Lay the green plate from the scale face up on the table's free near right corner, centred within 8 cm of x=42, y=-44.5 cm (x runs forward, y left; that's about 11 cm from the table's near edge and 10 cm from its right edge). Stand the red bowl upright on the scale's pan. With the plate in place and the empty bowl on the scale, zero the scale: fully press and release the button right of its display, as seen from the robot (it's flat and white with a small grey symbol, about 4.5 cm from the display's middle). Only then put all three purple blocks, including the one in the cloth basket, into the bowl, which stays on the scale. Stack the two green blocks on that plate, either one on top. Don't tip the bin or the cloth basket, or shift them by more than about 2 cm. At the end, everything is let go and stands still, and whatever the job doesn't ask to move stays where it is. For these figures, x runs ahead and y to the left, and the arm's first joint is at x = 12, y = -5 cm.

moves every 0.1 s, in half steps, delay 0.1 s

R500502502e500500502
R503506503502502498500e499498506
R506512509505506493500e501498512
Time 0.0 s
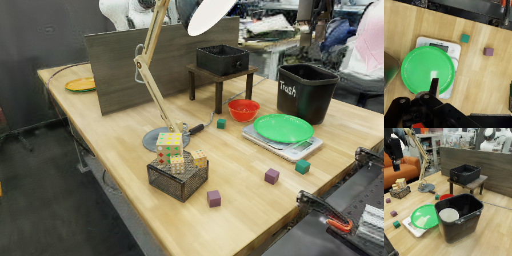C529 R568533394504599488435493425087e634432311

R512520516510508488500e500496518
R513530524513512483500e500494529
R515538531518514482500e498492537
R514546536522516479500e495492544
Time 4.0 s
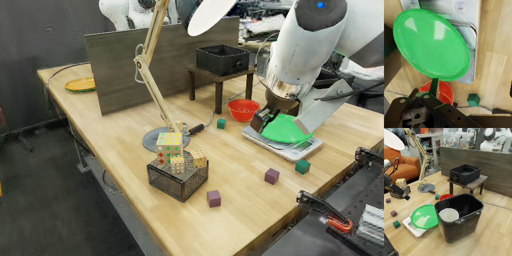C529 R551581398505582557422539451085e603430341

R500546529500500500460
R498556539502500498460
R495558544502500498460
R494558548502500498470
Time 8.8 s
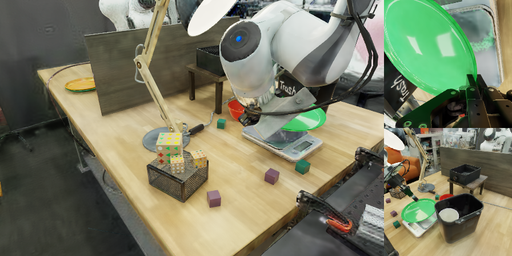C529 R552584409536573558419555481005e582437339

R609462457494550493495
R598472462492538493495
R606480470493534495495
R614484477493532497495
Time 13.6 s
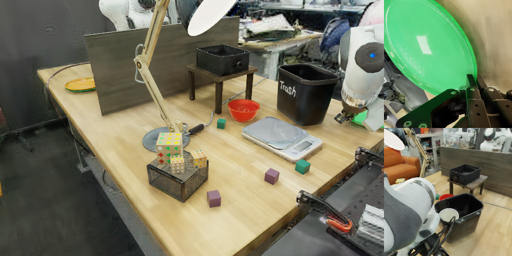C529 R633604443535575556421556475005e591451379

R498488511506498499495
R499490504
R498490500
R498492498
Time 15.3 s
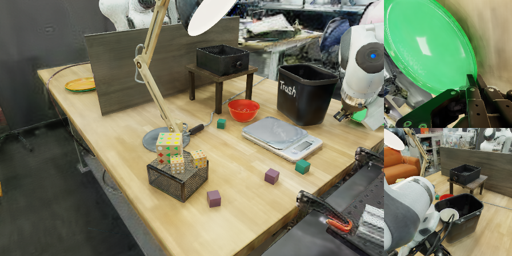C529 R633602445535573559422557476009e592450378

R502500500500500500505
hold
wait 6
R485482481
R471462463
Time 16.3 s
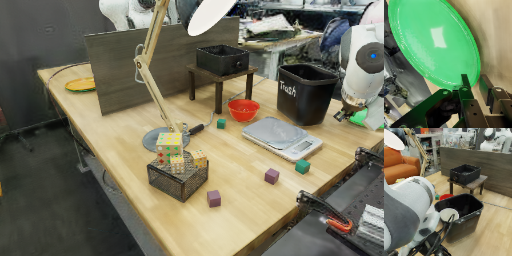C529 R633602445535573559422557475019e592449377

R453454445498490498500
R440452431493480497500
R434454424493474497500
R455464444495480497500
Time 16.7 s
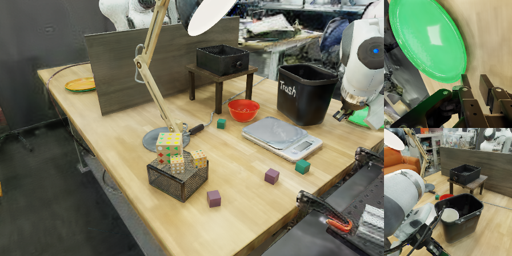C529 R627598438533574559424558470019e592444371

R451472447495480497509
R446478449495476497509
R437482444493472495507
R450484460495478497500
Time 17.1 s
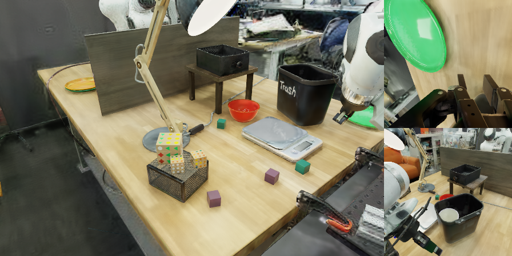C529 R619595429527576559429557458028e595439363

R443484465493476497500
R436486469493474497500
R431486468491472498500
R418488473487470499506
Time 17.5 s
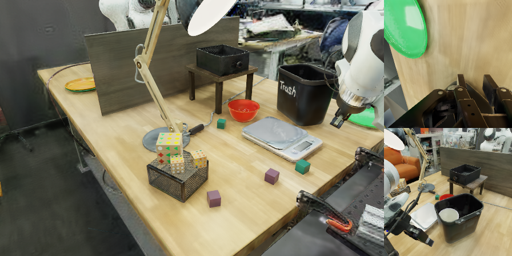C529 R610594422520578560437557447028e598436358

R409490477484466500506
R417490486484470500500
R411488497482468500500
R406488509479466498500
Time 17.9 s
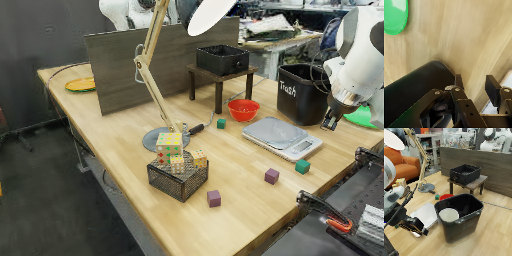C529 R598593417511581557447553434034e599434354

R416488517482472500500
R411486526481470498500
R408486530481468496500
R417490531481470496500
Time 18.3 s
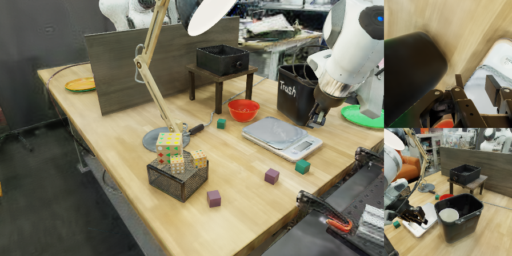C529 R586591418503586551458547423034e599434353

R416490537480470494500
R417492541479468490500
R421494542481470488500
R421492550481470488500
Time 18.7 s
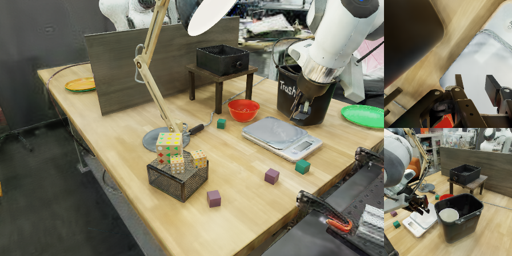C529 R574587421496590544471541414034e595435354

R422492554482468485500
R425490558482468485500
R424492564484468483500
R430496563486468483500
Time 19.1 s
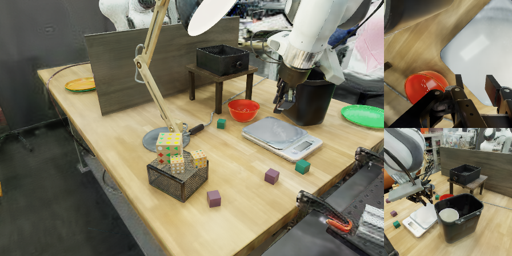C529 R562583426492593537486535408034e587439355

R438500561486470483500
R454506549488476482500e414566527
R466520542490478484500e425564531
R477530536490480484500
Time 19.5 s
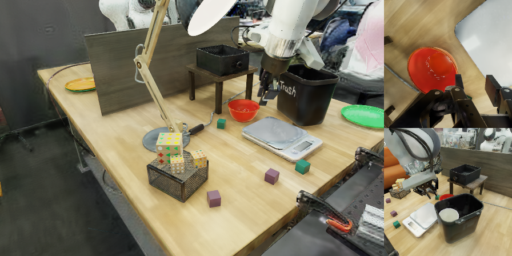C529 R552580434492595531501532405034e577445358

R480534531491482486500
R483534526491486488500
R485532524492488492500
R486530521490488492500e476542540
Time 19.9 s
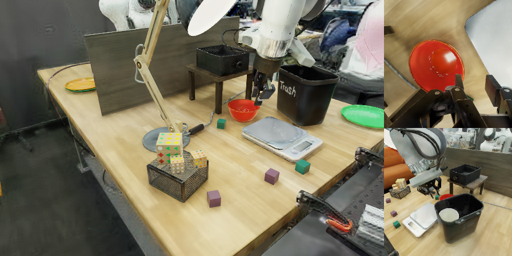C529 R550582437494595530510531405034e572450360

R486530520490490494500
R486530520490490494500
R489526517490490494500
R494524510490492494500
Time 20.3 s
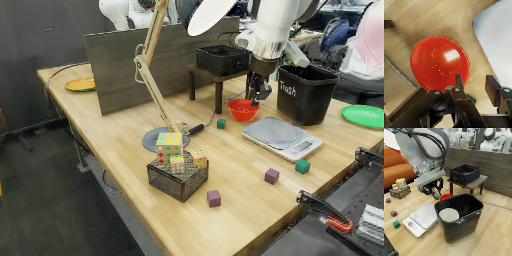C529 R548584439494595529513530405034e571452363

R497522505490494494500
R498520502492496493500
R498518500493496495500
R498518500493496495500
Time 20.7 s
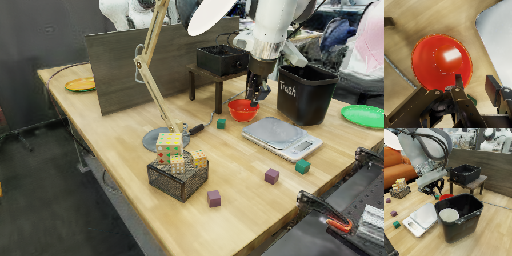C529 R548584440494596528515529405034e570453364

R498516502493498497500
R501512504
R501506504
hold
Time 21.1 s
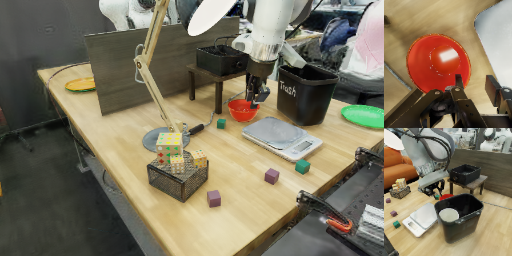C529 R548587440495597525517525405034e569456366

R498498498
R497496497
R497496497
R500496498
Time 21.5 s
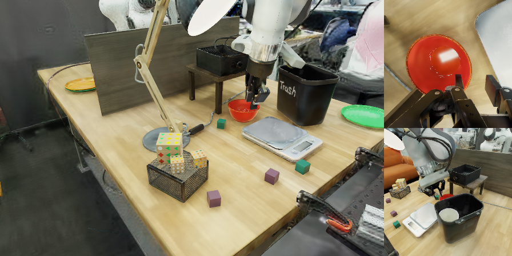C529 R547587441496597525517525405034e568456367

R500496498
R500496498
R500496498
R500496498
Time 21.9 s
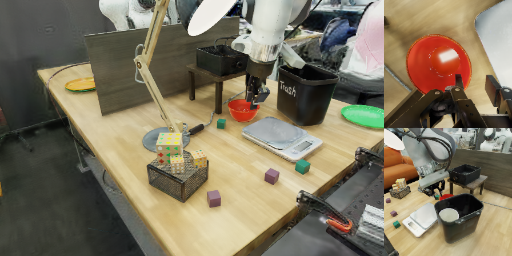C529 R547587441496597525517525405034e568456367

R500496498
R500496498
R500496498
R500496498
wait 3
R501502496
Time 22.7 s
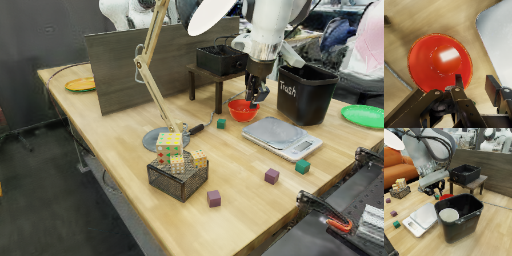C529 R547586440495597525517525405034e569456367

R502502498
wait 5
R499520504
R498542509
R496558511
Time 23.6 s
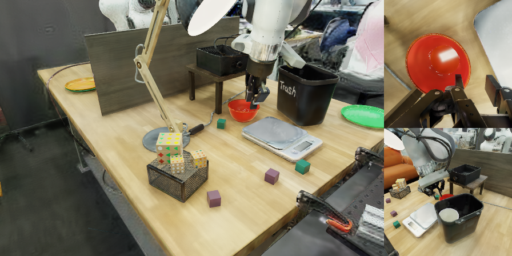C529 R547587440495597525517526405034e569456367

R495570515
R498570517
R498566519
R496550519
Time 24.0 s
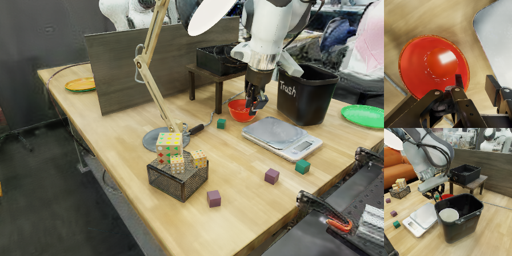C529 R547593440496596526516527405034e568458369

R492536520
R490526521
R490520519
R491520516498496500466
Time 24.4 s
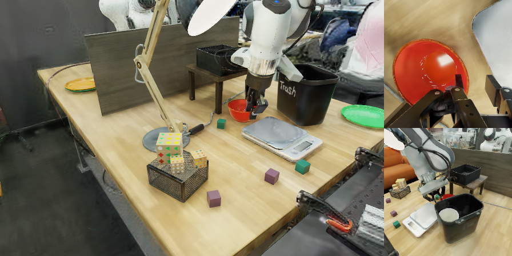C529 R548596441496596526516526405034e568460370

R491520516498496500466
R495520513498498500469
R498516509498498498479
R498510502498500498489
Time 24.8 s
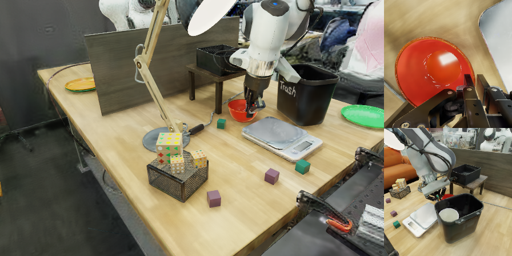C529 R547598443495596526516527405007e567461372

R500504498
R501506494e501502506
R502504491e503502505
R502504491
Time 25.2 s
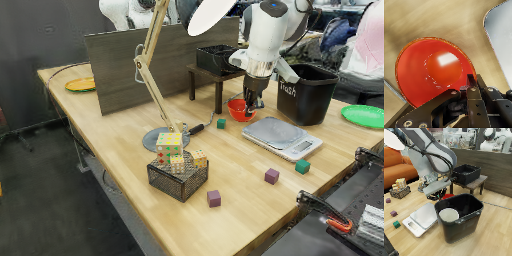C529 R546598444495596526517527405004e567462373

R502504491
R504504489
R504504489
R505474487
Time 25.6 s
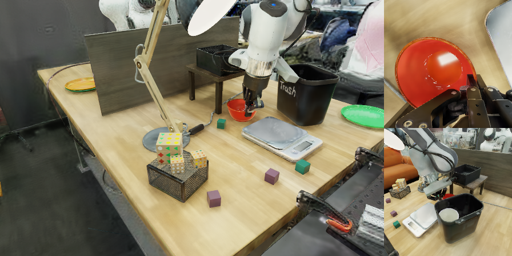C529 R546598444495596526518526405004e568462373

R505442485498506498496
R518412453498518498496
R531382426500530500496
R536388402502532500496
R540408385502530502496
